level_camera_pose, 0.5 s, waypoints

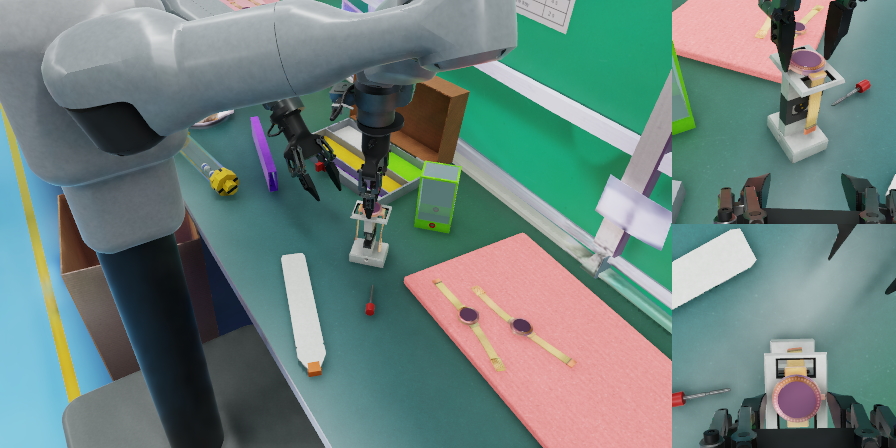R 70 660 814, 0 100 0, 27 0 96, 51. L -15 694 902, 47 66 -58, -72 -9 -69, 61. Camera 793, 0 66 76, 100 0 0
R517665453500600500527500596051 L496673476547566442428491431061

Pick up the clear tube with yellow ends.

R517665453500600500527500596052 L453669501524595480431502428060
